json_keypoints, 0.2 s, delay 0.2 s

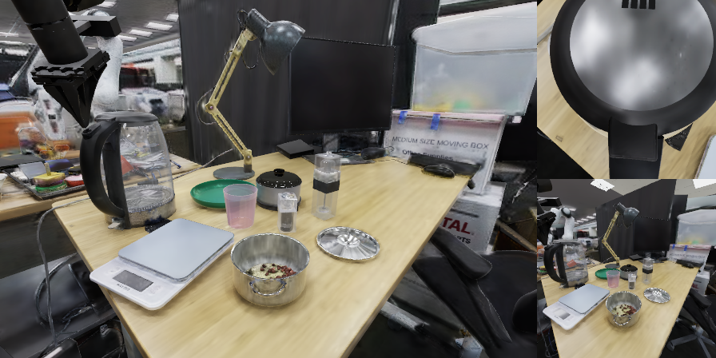R 344 147 235, 35 32 -88, 65 -76 -2, 0. Camera 229 -404 292, 69 65 -32, 69 -73 2
{"arm": {"points": [301.4, 108.4, 340.7, 337.3, 154.4, 235.3, 350.2, 139.1, 235.0]}}

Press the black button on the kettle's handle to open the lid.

{"arm": {"points": [303.4, 109.3, 332.0, 339.9, 155.2, 226.9, 352.7, 139.8, 226.5]}}
